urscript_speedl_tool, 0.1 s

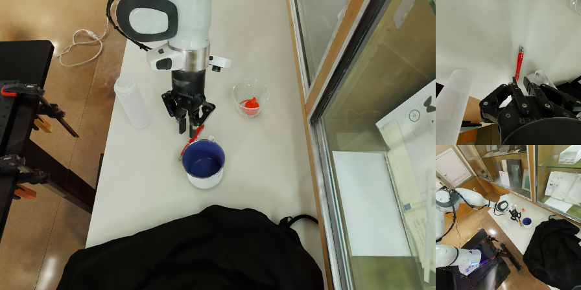R -81 644 371, -8 89 -45, 89 -14 -44, 25. Camera 697, -1 89 45, 100 1 0

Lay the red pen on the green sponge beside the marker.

speedl(in_tool([0.008, -0.010, 0.028, 0.00, 0.00, 0.00]), a=5)
rq_move(180)
